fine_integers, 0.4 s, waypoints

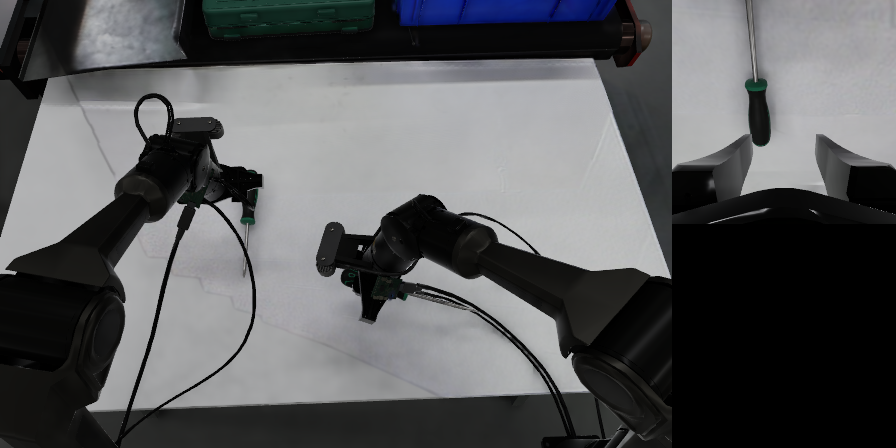R 274 -16 65, 5 20 -98, -96 28 1, 30. L 427 220 97, 36 1 -93, -1 100 0, 58. Camera 26 31 790, 44 0 -90, -3 -100 -1
27354,-1605,6540,-17839,23824,2021,3034,42736,21963,9720,-197,27772,86,5783

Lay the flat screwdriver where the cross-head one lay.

30685,-6845,8335,-14637,25819,1509,0,41843,23302,10531,-155,27949,52,5842
